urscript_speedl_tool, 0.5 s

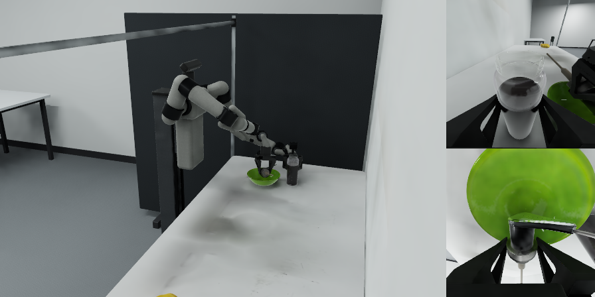R 218 823 1893, -5 95 -30, 99 10 14, 52. L 366 806 1905, -15 11 -98, -99 0 15, 58. Base. Camera 898, 0 34 94, 100 0 0

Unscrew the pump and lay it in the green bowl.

speedl(in_tool([0.013, 0.005, 0.035, 0.00, -0.03, 0.00]), a=5) # right
rq_move(223) # right
speedl(in_tool([0.005, -0.003, 0.000, 0.01, 0.00, -0.01]), a=5) # left
rq_move(206) # left
set_base([0.000, 0.000, 0.000])
